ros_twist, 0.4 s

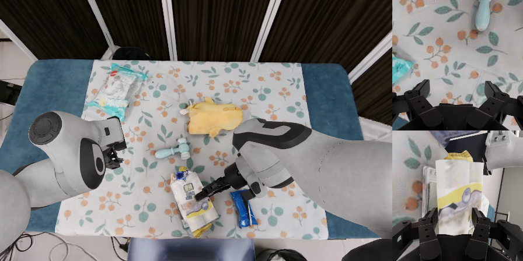R 325 -34 66, -42 73 -54, -26 47 84, 51. L 459 261 105, 21 -8 -97, -92 -36 -17, 85. Camera 229 -11 842, 38 2 -92, 5 -100 0

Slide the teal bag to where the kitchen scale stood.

right_twist: {linear: {x: 0.000, y: 0.001, z: -0.001}, angular: {x: -0.01, y: 0.01, z: 0.01}}
right_gripper: {position: 0.012}
left_twist: {linear: {x: 0.002, y: 0.001, z: 0.002}, angular: {x: 0.00, y: 0.00, z: 0.00}}
left_gripper: {position: 0.085}
